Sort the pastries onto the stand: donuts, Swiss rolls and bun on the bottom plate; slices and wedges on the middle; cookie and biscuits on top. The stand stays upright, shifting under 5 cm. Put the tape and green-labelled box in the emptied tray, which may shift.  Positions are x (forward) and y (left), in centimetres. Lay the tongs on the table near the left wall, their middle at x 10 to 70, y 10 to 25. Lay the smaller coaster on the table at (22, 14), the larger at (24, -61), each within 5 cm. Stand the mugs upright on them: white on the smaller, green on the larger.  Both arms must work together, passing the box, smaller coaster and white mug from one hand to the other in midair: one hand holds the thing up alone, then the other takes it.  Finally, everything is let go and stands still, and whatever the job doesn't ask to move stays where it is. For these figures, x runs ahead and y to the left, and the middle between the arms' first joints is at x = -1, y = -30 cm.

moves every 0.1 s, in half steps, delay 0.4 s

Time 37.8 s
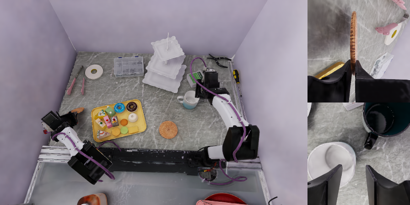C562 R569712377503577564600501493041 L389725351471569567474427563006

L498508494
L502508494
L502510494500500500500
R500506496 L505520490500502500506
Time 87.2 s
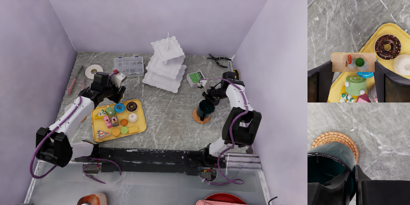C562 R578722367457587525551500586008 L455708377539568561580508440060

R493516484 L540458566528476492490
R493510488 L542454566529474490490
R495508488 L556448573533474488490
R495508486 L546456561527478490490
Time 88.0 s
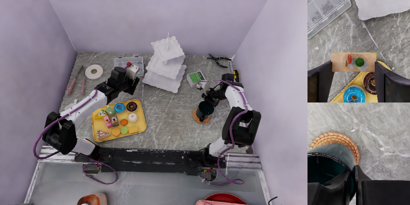C562 R578724367457587525551500586008 L474701389537557573585512448060

R500494502502500500525 L549454545527478480490
R500498500500500500525 L548452541527474478490
R500502498498500500522 L567444542531474474490
R504506498 L552452537527478478490
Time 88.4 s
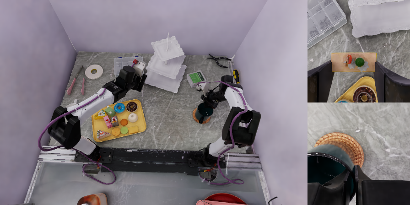C562 R577725365456586525551502586008 L484698392537549579587510452060

R504508498 L554456533523480479490
R504508498 L552458531523480477490
R504508498 L560456531523480477490
R504508498 L570466530521486479490
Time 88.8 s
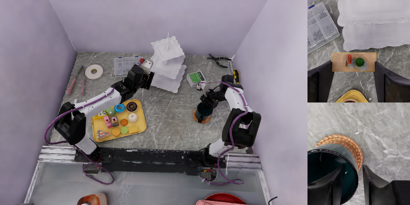C562 R577724365455585526551500586032 L495695394538541583590507456060

R504508498 L568472536517488481490
R504506498 L548476561515486485490
R504506498 L530480576513486489490
R504504498 L515484583512484491490
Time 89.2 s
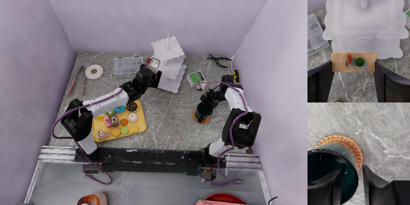C562 R577724365455585526551500586032 L505693395539535585591503458060

R504502500 L509486584512486491490
L501494578512486491490
L498502568512488491490
L497512552512490493490
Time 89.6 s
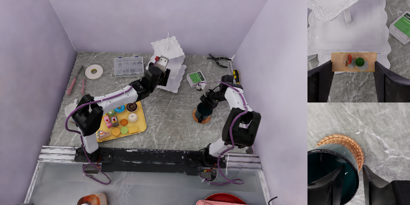C562 R577725365455586525551502586032 L515692401540531586591500457060

L498512542512490493490
L496502536512492493490
L494498534512492493490
L492498533510490493490
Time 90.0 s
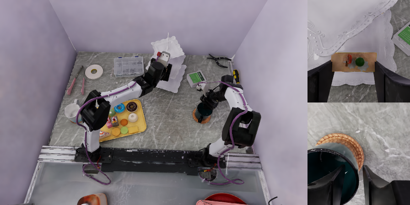C562 R577725365455586525551502586032 L516695409538531587592500460060

L490500533510490493490
L490502533510490495490
L488502533510490495490
L486500531510490495490
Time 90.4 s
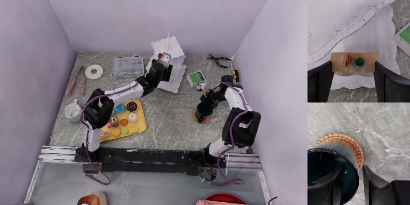C562 R577725365455586525551502586032 L517698410539530587592499460060

L486496529510490495490
L486492527510490495490
L486492527510490495490
L487492525510492495490
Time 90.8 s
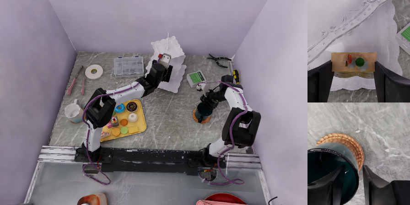C562 R577725365455586525551502586032 L518701411538531587592499460060

L485492525510490495519
L485494525508490496519
L485496523508492498516
L487498517506492500500
